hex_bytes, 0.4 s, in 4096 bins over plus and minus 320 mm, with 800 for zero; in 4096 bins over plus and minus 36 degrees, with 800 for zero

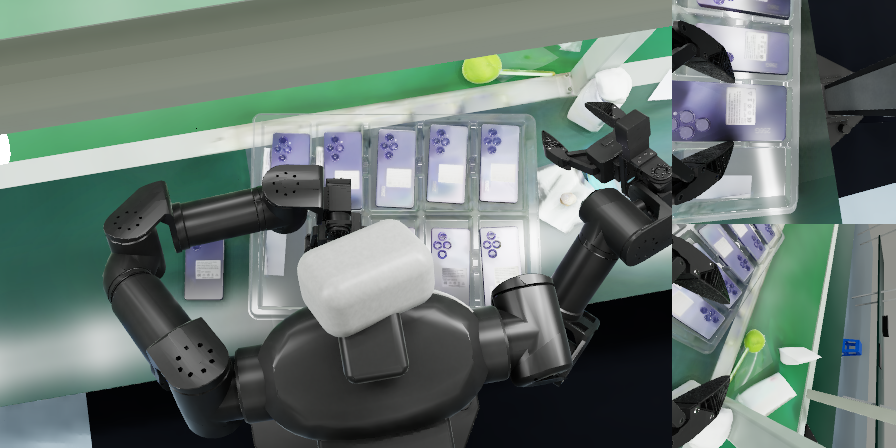R 413 1478 444, -45 58 68, 84 2 54, 92. L 9 1632 198, 1 97 -26, -100 2 0, 78. Camera 1700, 0 99 16, 100 0 0

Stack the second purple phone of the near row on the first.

80080080080080080000078A94F7F78E28458104E1
